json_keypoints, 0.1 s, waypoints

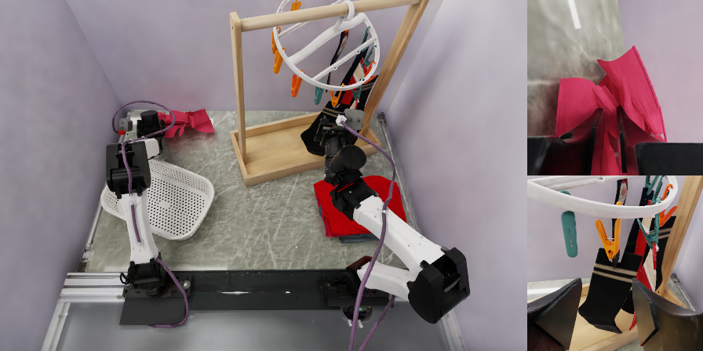R 369 -209 367, 98 -11 19, -12 -99 2, 52. L 630 417 44, 78 45 -44, 55 -16 82, 13. Camera -176 5 957, 52 -2 -85, 0 -100 2
{"right": {"points": [252.1, -195.5, 345.0, 373.4, -173.0, 366.6, 365.1, -244.3, 368.1]}, "left": {"points": [536.2, 363.4, 96.4, 638.6, 414.8, 57.1, 620.6, 420.1, 30.6]}}

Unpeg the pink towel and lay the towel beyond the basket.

{"right": {"points": [253.1, -193.8, 344.8, 374.7, -173.2, 367.3, 365.0, -245.1, 368.8]}, "left": {"points": [535.3, 362.8, 93.1, 632.7, 416.3, 46.5, 621.1, 419.7, 30.6]}}
